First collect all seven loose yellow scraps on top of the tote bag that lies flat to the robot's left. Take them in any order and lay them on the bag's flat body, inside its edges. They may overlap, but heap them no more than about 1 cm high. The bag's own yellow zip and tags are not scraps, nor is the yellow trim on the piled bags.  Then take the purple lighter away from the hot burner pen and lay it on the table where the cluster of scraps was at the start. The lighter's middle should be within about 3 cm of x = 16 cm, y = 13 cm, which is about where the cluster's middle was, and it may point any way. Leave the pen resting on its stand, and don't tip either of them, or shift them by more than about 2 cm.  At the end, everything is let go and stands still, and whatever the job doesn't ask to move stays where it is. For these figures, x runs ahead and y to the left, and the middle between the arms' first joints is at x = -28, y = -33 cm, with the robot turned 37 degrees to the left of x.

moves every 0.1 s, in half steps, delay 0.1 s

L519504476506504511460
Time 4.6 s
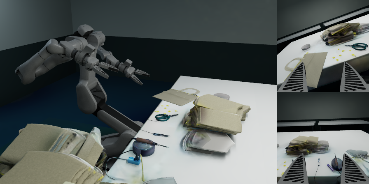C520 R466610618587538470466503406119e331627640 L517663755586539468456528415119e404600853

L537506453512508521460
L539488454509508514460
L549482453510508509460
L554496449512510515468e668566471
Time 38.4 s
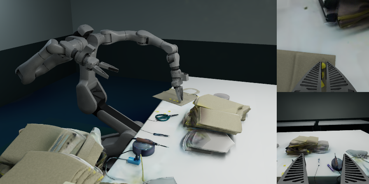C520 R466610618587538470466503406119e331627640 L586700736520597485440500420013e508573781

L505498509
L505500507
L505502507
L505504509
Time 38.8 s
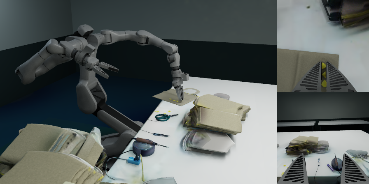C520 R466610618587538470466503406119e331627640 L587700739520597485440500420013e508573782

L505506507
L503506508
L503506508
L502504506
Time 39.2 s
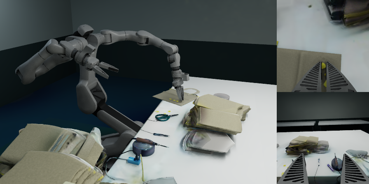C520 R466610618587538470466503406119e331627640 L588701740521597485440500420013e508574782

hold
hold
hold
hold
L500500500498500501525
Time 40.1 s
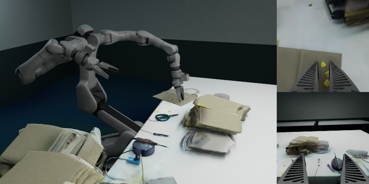C520 R466610618587538470466503406119e331627640 L587700739520597486441500420036e508574782

L472484451501504502500
L464488441501504504500
L456488431501506504500
L470492451
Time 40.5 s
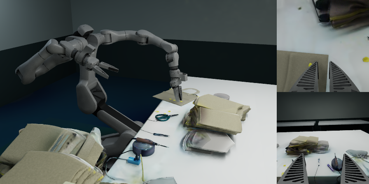C520 R466610618587538470466503406119e331627640 L581698729518597486439500421036e508572779

L467496450
L462498439501502502500
L456500429499504504500
L469498447
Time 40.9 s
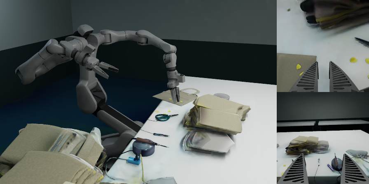C520 R466610618587538470466503406119e331627640 L574697719517598487438500422036e508572775

L468502452501504502500
L463506443
L458508434499504503500
L467506448
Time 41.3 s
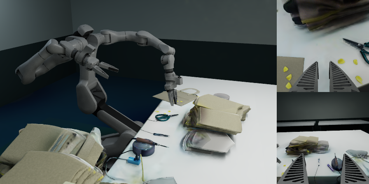C520 R466610618587538470466503406119e331627640 L568698709516598488436500423036e507573770

L475508458501504504500
L478508463e496506463
L475510466
L481510475
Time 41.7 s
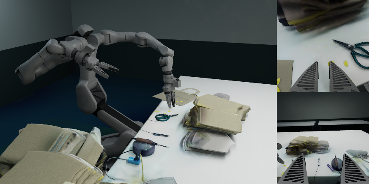C520 R466610618587538470466503406119e331627640 L563699701514598488435500424036e507574764

L484508480
L488504485501502502500
L492506488
L493508492
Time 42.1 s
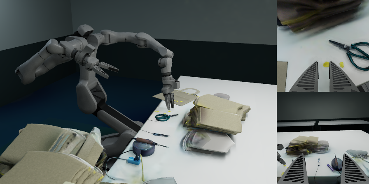C520 R466610618587538470466503406119e331627640 L561701698514598488435500424036e506575761

L492510494
L494510494
L495510493
L496508495
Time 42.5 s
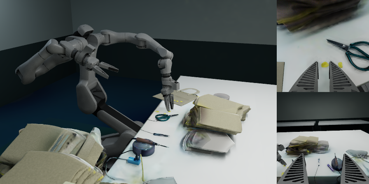C520 R466610618587538470466503406119e331627640 L560703697513598488434500425036e506576760

L496504495
L499502496
hold
hold
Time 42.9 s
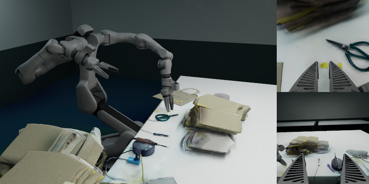C520 R466610618587538470466503406119e331627640 L560703697513598488434500425036e506577759

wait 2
L496504499
L496506499
L498506501
hold
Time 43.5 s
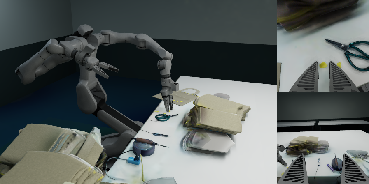C520 R466610618587538470466503406119e331627640 L559704696513598488434499425036e506577759

hold
L503502501
hold
hold
hold
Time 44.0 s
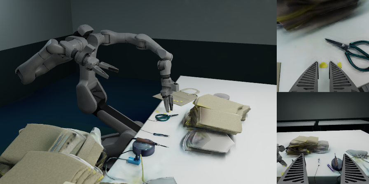C520 R466610618587538470466503406119e331627640 L559705696513598488434499425036e506577759

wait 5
L500502500500500500495
L500502500500500500495
L497502499500500500492
L497502499500500500492
L498502501500500500492
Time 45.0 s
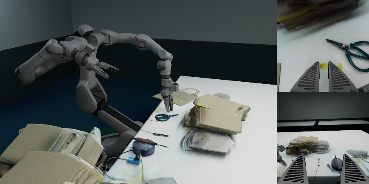C520 R466610618587538470466503406119e331627640 L560705696513598488434500425027e506577759

L498500501500500500492
L501500502500500500492
L501500502501500502492
L499500503501500502495
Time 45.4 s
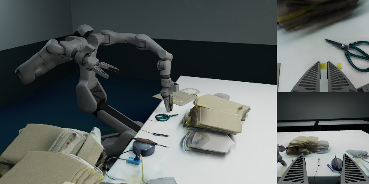C520 R466610618587538470466503406119e331627640 L560705696513598488434500425022e506577759

L496502501500500500506
hold
hold
hold
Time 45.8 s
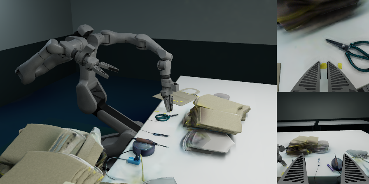C520 R466610618587538470466503406119e331627640 L560705696513598488434500425022e506577760

hold
L511482524
L521466548
L532466565
L535478568
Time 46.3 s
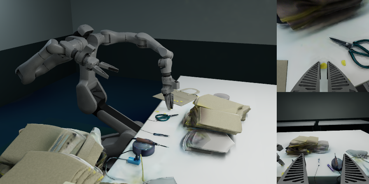C520 R466610618587538470466503406119e331627640 L562701702513598488434500425022e507575764

L535484568
L523488547
L522490550
L528492560
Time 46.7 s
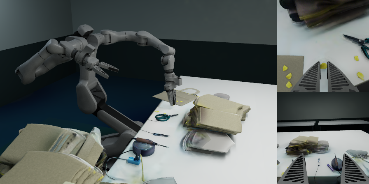C520 R466610618587538470466503406119e331627640 L568699714513598488434500425022e508573771

L533494569
L524494549
L524494551
L528496560
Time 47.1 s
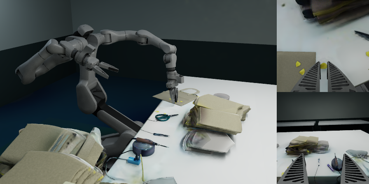C520 R466610618587538470466503406119e331627640 L573699725513598488434500425022e508572777

L533498569
L524496549
L524498543
L524500544
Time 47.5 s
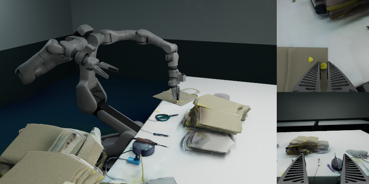C520 R466610618587538470466503406119e331627640 L577699736513598488434500425022e508571780

L524500543
L520498533e500496494
L518498528e499496492
L517490507
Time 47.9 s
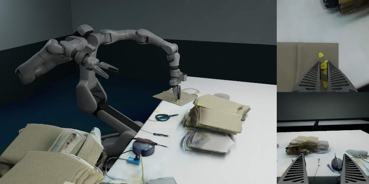C520 R466610618587538470466503406119e331627640 L581701745513599489434500425022e508571781

L513496508
L510502511
L508504510
L505504509
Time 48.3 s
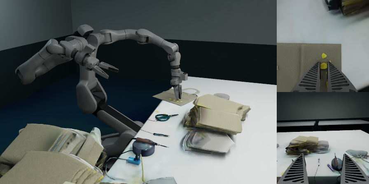C520 R466610618587538470466503406119e331627640 L583701747513598488434500425022e508571780

L505504509
L506504511
L506504511
L505502509
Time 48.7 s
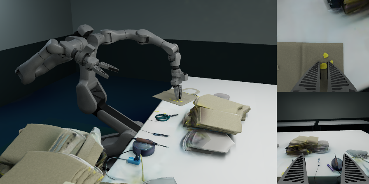C520 R466610618587538470466503406119e331627640 L583702748513598488434500425022e508572780

L504500505
L503498503
L503498503
L503498503
L503498503
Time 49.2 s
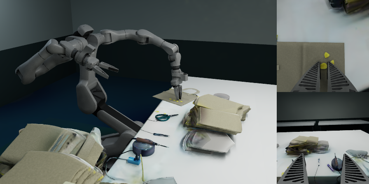C520 R466610618587538470466503406119e331627640 L584702749513598488434500425021e508572780

hold
hold
hold
L500498500500500500514
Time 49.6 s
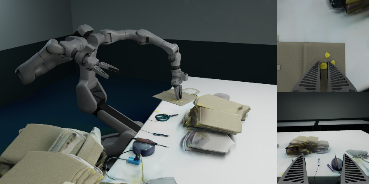C520 R466610618587538470466503406119e331627640 L584702749513598488434500425021e508572780

hold
L487486475
L474474452500496500493
L482478460498496501492
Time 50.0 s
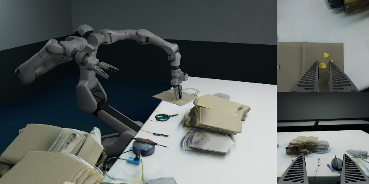C520 R466610618587538470466503406119e331627640 L582701746513598489435500424032e508572780

L481488464501498502495
L470488445
L463488430
L462494433498498501500
